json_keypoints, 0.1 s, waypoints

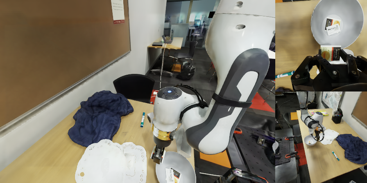R 468 75 102, -1 2 -100, 10 99 2, 62. Camera 473 353 633, 27 -78 -56, -95 -32 -2
{"arm": {"points": [469.8, 71.9, 221.9, 463.9, 33.9, 101.1, 472.3, 115.4, 102.8]}}

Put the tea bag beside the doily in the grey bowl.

{"arm": {"points": [407.0, 96.9, 219.4, 402.4, 76.2, 99.4, 406.4, 118.0, 99.4]}}
